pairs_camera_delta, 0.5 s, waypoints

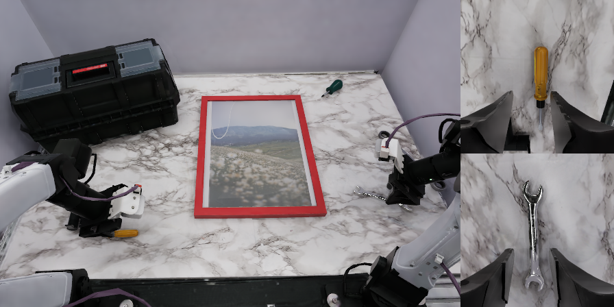R 405 97 755, -52 33 79, 37 -74 56, 40. L -272 164 697, 45 50 74, 4 82 -57, 44. Camera 707, -1 -60 -80

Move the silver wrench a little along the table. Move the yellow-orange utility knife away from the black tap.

R: position x=-1 y=+1 z=-1 rotation rx=-0.3 ry=-0.1 rz=+0.1 grip=-1 | L: position x=+3 y=+5 z=-4 rotation rx=-1.7 ry=+0.6 rz=-0.1 grip=-1
